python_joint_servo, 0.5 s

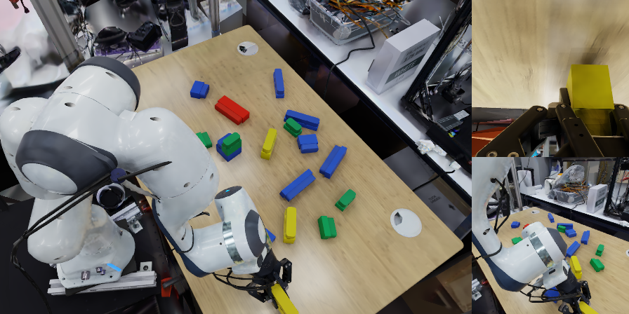R joints -14 14 -17 -143 -108 154 150, 403 -314 40, 17 -66 -73, 97 24 1, 32. Camera 244 -407 978, 19 50 -85, 94 -35 0
arm.servo_j([-0.251, 0.246, -0.300, -2.489, -1.893, 2.692, 2.615])
arm.gripper.move(0.032)

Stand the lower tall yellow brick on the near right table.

arm.servo_j([-0.246, 0.330, -0.288, -2.433, -1.944, 2.651, 2.693])
arm.gripper.move(0.000)
